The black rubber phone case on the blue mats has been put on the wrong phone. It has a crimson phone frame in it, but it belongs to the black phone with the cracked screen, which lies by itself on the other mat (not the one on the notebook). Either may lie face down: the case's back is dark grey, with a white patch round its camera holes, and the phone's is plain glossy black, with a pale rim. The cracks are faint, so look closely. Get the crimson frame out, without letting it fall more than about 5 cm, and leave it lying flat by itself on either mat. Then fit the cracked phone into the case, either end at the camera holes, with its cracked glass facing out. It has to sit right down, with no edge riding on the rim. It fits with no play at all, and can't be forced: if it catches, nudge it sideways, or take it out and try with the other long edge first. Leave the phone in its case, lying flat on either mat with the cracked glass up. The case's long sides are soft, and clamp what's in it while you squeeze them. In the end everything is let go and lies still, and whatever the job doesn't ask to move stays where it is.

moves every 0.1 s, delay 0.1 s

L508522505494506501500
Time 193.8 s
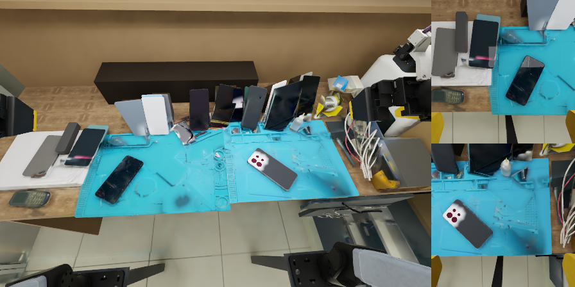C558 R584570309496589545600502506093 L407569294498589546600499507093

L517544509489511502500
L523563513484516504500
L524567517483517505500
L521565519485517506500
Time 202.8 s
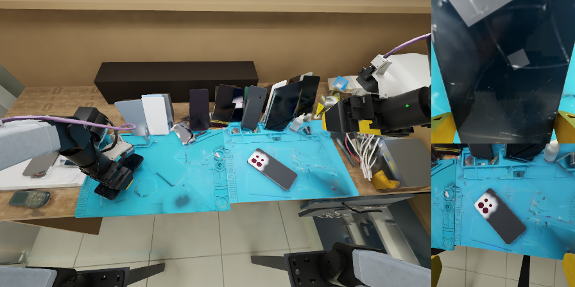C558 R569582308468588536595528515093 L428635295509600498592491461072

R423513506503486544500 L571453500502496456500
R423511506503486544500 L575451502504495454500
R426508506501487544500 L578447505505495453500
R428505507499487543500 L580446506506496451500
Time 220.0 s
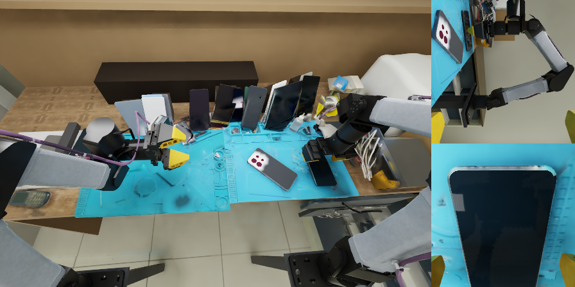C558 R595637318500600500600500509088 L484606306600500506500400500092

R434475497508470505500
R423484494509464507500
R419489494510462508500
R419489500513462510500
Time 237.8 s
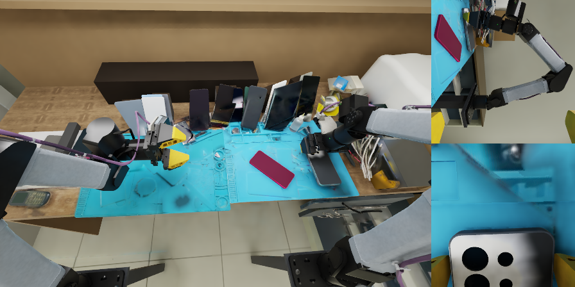C558 R597643331500597526600498507077 L484606306600500506500400500092

R498504496
R498504496
R498504496
R498504496
R498503496
R498504496
R498503496
R498503496
R498504496
R498504496
R499502498
R500500499
R500500499498500500516
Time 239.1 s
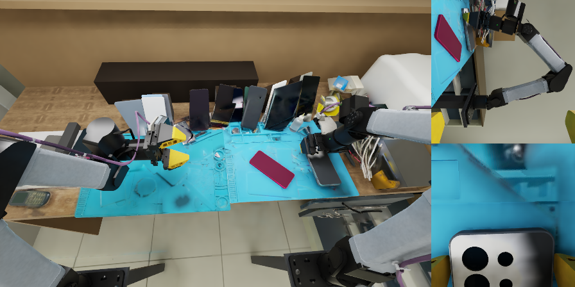C558 R597643331498597526600499508077 L484606306600500506500400500092

R500500499498500500516
R501499500498501499511
R503497500
R503497500
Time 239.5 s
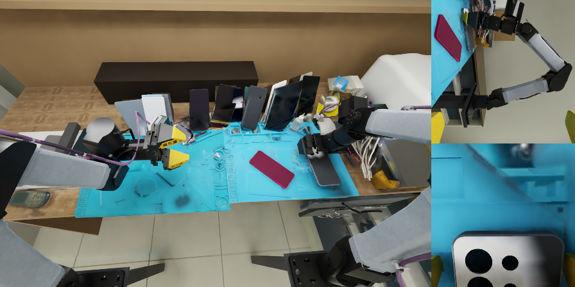C558 R596644330496597525600502508092 L484606306600500506500400500092

R504497500
R504496493492501497500
R504494486485500497500
R505493481478500496500
R506492474474500495500
R507492467473500494500
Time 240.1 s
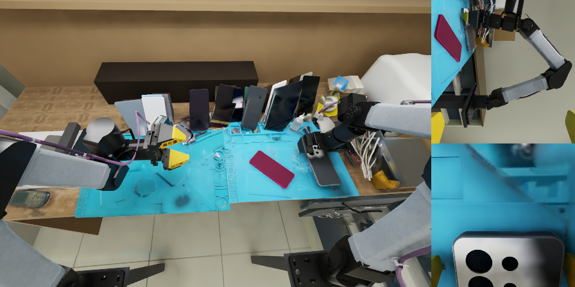C558 R596644330494599515600505508092 L484606306600500506500400500092

R507492460473500493500
R507493458479499493500
R507494459485499493500
R507494463489499494500
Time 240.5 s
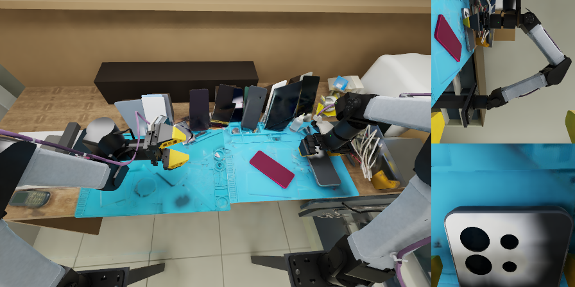C558 R596644325495600501600505507092 L484606306600500506500400500092

R506495463492499494500
R506495466494499495500
R507496469496500495500
R508496472496500495500
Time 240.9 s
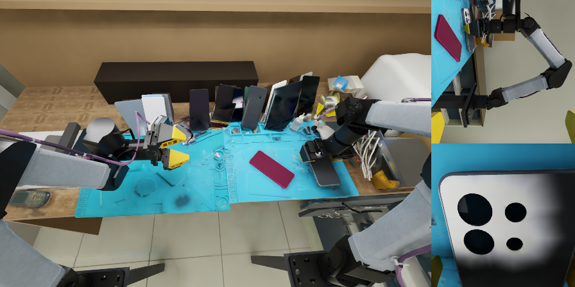C558 R596644319496600500600504508092 L484606306600500506500400500092

R508497474497500495500
R507497475497500496500
R507497476496500496500
R507497478495501497500
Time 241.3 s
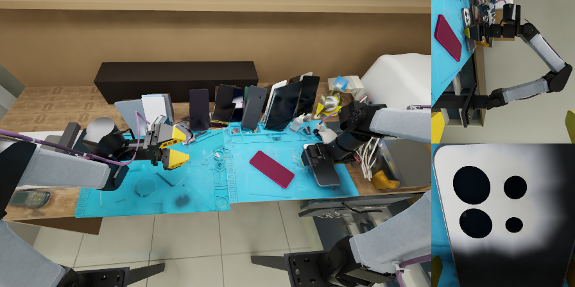C558 R596645316497600504600503509092 L484606306600500506500400500093

R506497480494501497500
R506497481494501497500
R506497481493501496500
R506497481493501496500
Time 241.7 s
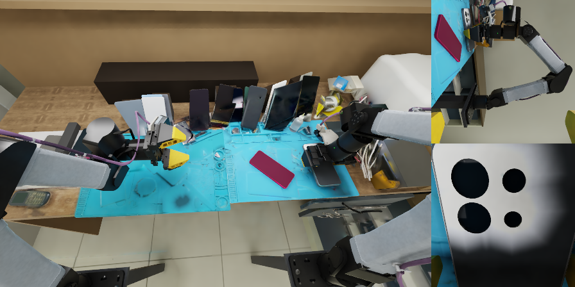C558 R597645316497600505600503509092 L484606306600500506500400500093

R506497481493501496500
R505497482493501497500
R504497484494501497500
R502497488495500498500
R501497493497500498500
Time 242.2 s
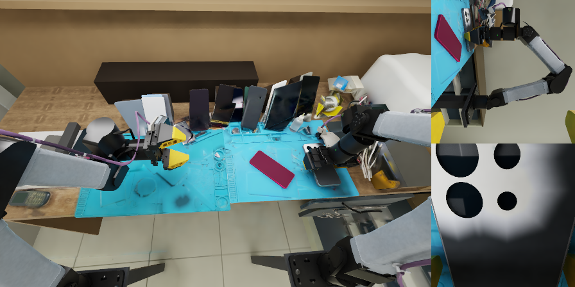C558 R598645311499600500600501508092 L484606306600500506500400500093

R500496499
R500497503
R500497507503500500500
R500497509504500500500
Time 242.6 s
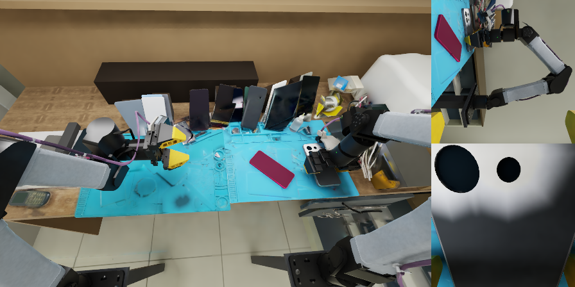C558 R598645309499600496600501508092 L484606306600500506500400500093

R500497509504500500500
R500497508504500500500
R500497508504500500500
R501497508504500500500
R501498507503500499500
R501499507
